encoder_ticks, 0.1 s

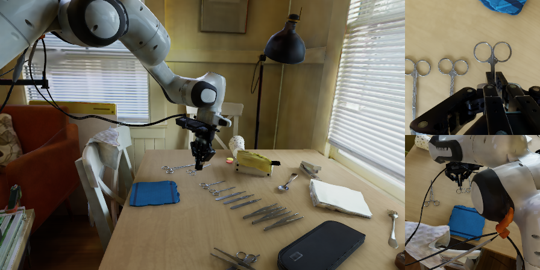R joints 15 49 5 -81 -3 119 10, 644 220 58, -17 -3 -98, -18 98 1, 5. Camera 252 -579 432, 43 86 -27, 90 -44 3
2214,2602,2102,1128,2016,3402,2166,5

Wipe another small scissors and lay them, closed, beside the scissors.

2223,2638,2089,1150,2028,3441,2227,0
